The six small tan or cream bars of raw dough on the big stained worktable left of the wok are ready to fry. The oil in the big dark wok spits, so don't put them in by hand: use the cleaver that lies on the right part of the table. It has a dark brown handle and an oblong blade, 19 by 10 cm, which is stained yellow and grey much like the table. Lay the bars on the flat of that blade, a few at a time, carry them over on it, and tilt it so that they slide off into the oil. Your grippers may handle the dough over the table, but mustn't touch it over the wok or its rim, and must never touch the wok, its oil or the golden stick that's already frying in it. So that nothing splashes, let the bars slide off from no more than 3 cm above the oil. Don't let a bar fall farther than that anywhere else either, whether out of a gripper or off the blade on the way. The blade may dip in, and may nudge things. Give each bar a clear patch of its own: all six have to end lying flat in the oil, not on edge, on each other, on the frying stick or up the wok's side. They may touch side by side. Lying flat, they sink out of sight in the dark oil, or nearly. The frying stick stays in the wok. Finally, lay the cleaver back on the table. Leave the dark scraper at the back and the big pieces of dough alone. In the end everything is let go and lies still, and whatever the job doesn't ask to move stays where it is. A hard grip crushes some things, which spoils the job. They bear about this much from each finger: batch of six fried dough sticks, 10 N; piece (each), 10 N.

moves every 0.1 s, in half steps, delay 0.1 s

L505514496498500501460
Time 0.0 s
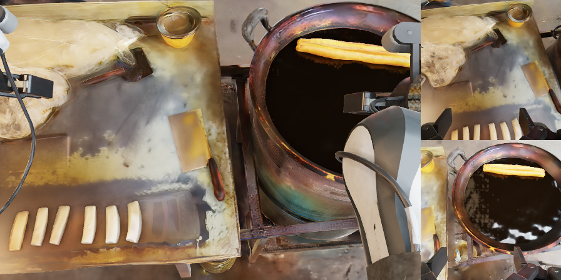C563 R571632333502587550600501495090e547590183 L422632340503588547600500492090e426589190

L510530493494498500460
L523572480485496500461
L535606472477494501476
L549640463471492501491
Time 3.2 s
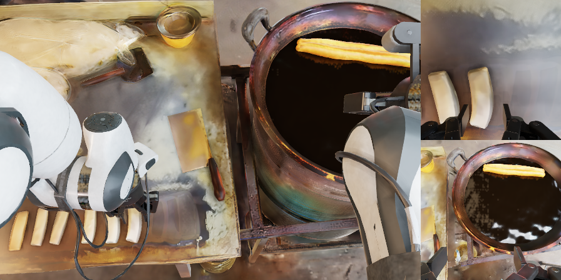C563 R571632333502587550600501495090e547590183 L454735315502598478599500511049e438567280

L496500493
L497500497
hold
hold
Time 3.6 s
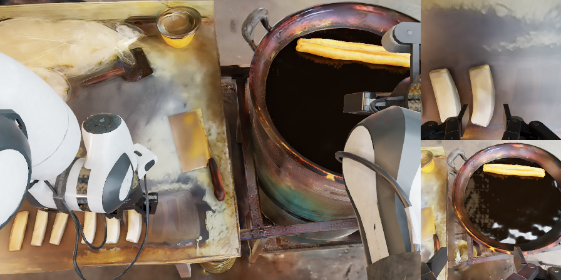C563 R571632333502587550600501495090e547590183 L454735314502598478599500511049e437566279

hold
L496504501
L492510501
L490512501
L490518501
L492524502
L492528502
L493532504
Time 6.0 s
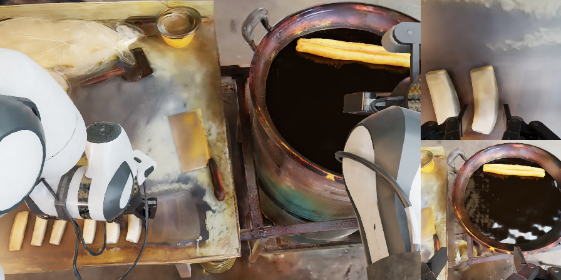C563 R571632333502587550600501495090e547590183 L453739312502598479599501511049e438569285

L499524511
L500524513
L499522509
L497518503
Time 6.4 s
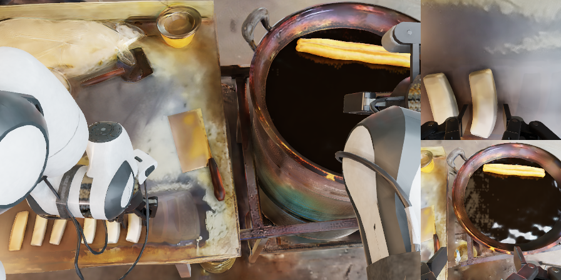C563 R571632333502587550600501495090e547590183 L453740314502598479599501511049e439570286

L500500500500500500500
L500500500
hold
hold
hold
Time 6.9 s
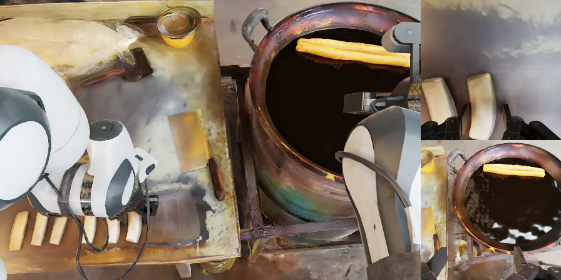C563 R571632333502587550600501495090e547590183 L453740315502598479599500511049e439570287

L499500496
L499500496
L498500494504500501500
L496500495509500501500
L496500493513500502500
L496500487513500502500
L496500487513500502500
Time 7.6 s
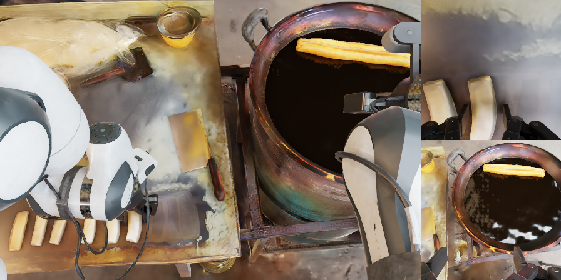C563 R571632333502587550600501495090e547590183 L453741315502599483599500511049e439570287

L500500500500500500500
L500500500500500500500
L500498500
hold
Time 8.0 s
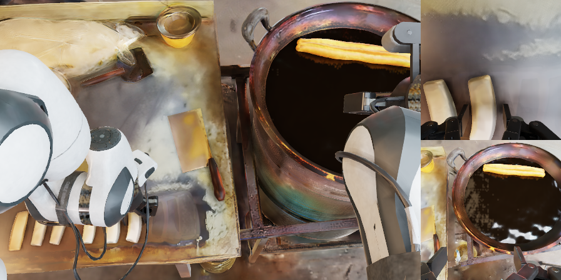C563 R571632333502587550600501495090e547590183 L453741315502599486599500510049e439570287

hold
L499496498
L498494494502500499500
L499492492504498501500
L498492488
L498492486507498502500
L497492484507498502500
L499492484507498502500
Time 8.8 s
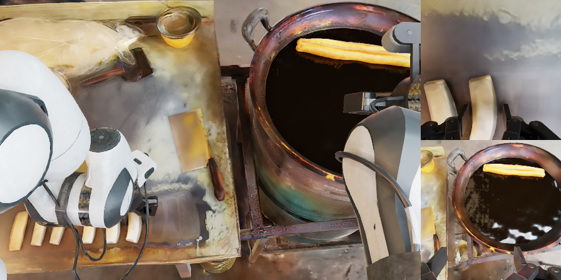C563 R571632333502587550600501495090e547590183 L453741315502599487599500511049e439570287

L499492484
L501492485
L501492485
L501492485
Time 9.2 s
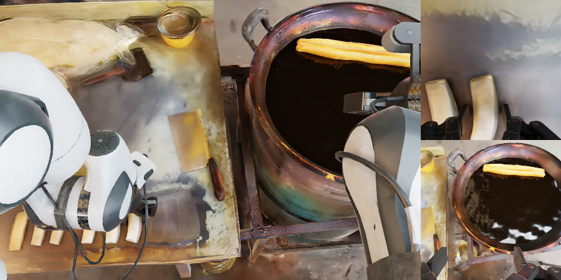C563 R571632333502587550600501495090e547590183 L452741315502599489599500511049e439570287

L501492485
L501492485
L503492489
L503492495
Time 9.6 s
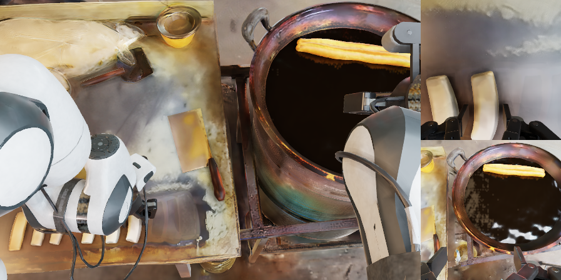C563 R571632333502587550600501495090e547590183 L452741314501599489599500512049e440570286

L503492503
L502492508
L502494508
L501498504
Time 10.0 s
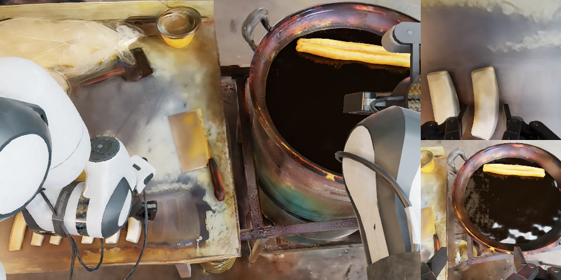C563 R571632333502587550600501495090e547590183 L452740313501599490599500512049e440569285

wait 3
L500504500
L498506501
L498506501
L498508501
L498510501
L498510501
L498512501
L498512501
L498514501
L498514501
L498516501
L498516501
L498518501
L498518501
L498520501
L498520501
L498520501
L498520501
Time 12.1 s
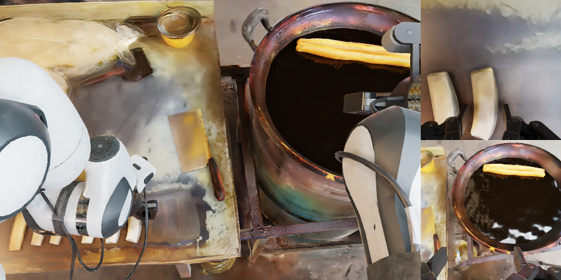C563 R571632333502587550600501495090e547590183 L453740313501599490599500512049e440569285

L499522503
L501520502
L501516502
L500500500
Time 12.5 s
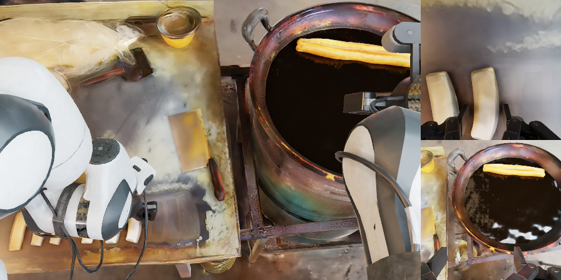C563 R571632333502587550600501495090e547590183 L452741313501600490599500512050e440570286

hold
L500498500
hold
L500496500500500500484
L500494500500500500484
L500496500500500500484
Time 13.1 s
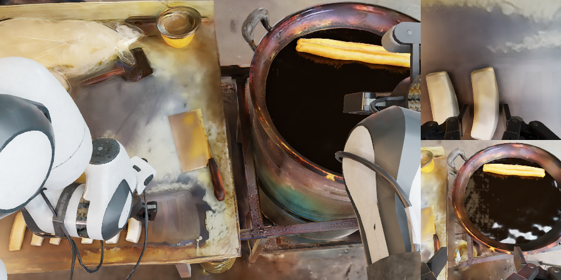C563 R571632333502587550600501495090e547590183 L453741313501600491599500512042e440570286

L494498495
L495488497
L495478497
L496466501
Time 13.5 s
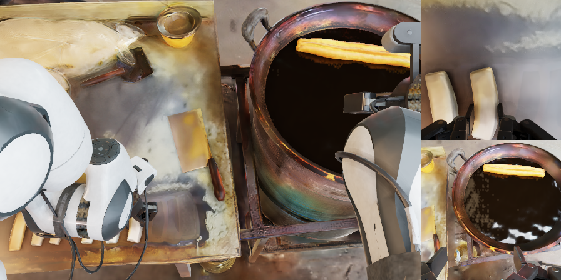C563 R571632333502587550600501495090e547590183 L453740313501600491599500511033e440569285

L497452505500502500500
L508456525500518500500
L520462542502532499500
L538472574503558501500
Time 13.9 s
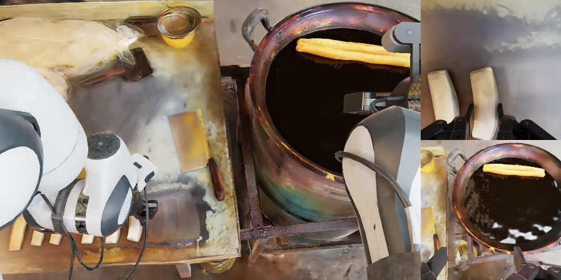C563 R571632333502587550600501495090e547590183 L454737314501599490600500509033e439568282

L553482601501578502500
L565490626501594502500
L572498639499600503500
L573508643497604503500
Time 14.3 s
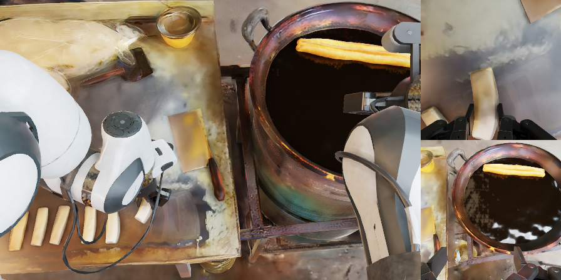C563 R571632333502587550600501495090e547590183 L462733326498600492596500473033e440568281

L571516643497606503500
L571520645497608503500
L573522645497608505500
L568520634497600505500
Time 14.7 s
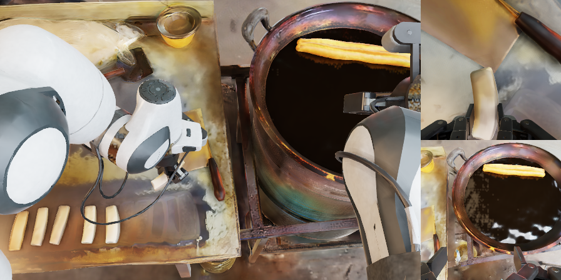C563 R571632333502587550600501495090e547590183 L473732345495600495570500429033e443572290

L558518624497590505500
L539522597497568505500
L521524573499548504500
L503528549500530506500
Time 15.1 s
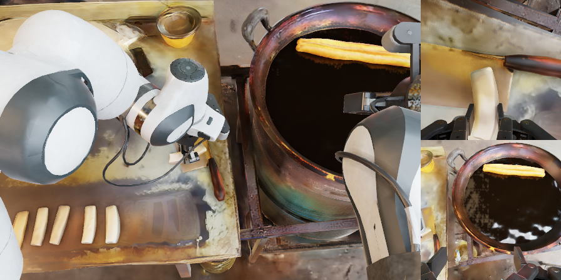C563 R571632333502587550600501495090e547590183 L484734360493600497537499407033e446579299

L491530532500518506500
L486524523500512506500
L486518521499510504500
L486512523501510504500
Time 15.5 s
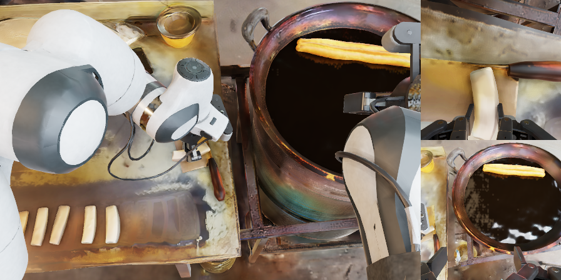C563 R571632333502587550600501495090e547590183 L485737362493600496530499405033e448582302

L486506523501510504500
L486506523501508504500
L486506523501508504500
L486506523501508504500
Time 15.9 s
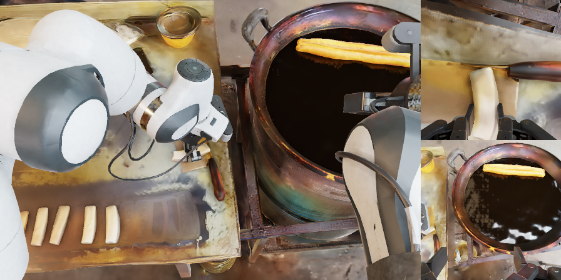C563 R571632333502587550600501495090e547590183 L485738363492600496530499404033e448582303

L487506519501506504500
L489506512
L494504506
L496502501
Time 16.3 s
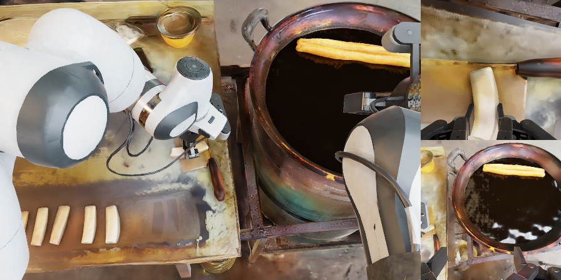C563 R571632333502587550600501495090e547590183 L484738365491600497527500404033e447583304

hold
L499496498
L499494498
L499496498
L499496498
L499496498
L499496498
L499496498
L499496498
L499494498
L499494498
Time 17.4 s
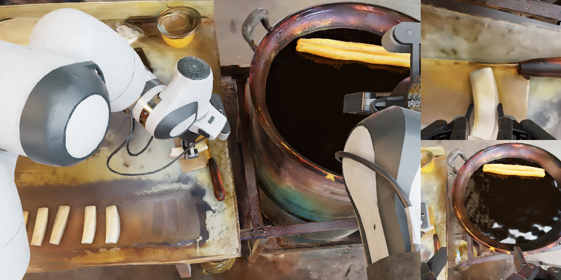C563 R571632333502587550600501495090e547590183 L483739365491600497527500404033e447584305

L499494498
L499496498
L499496498
hold
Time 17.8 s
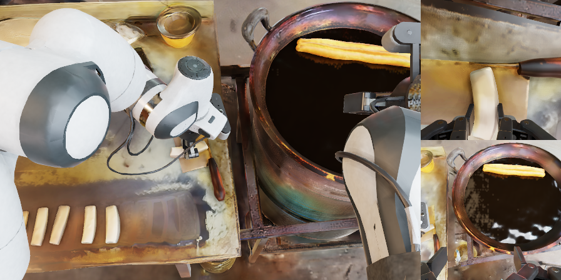C563 R571632333502587550600501495090e547590183 L484739366491600497526500404033e447584304

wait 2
L499502496
L499502496
L499502496500500500514
L499500498500500500514
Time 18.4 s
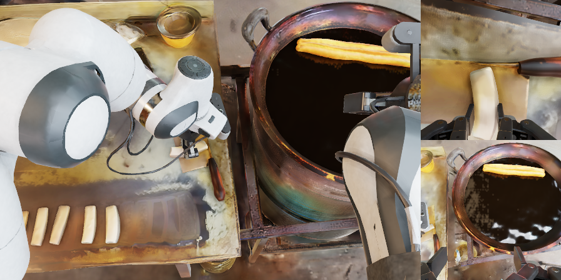C563 R571632333502587550600501495090e547590183 L483738365490600497526500404033e447583304

L501500497500500500514
hold
hold
hold
